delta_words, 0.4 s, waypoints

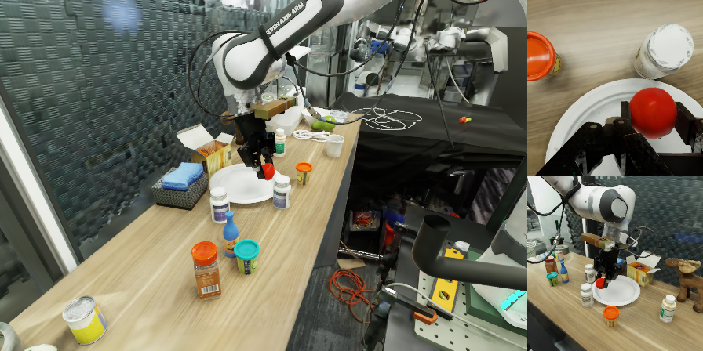R 6 391 667, 29 94 -21, -55 -2 -83, 39. Camera 470, 0 52 85, 100 0 0

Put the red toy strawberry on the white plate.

R left 10 down 20 away 12 tipaway 1 ccw 1 close 39
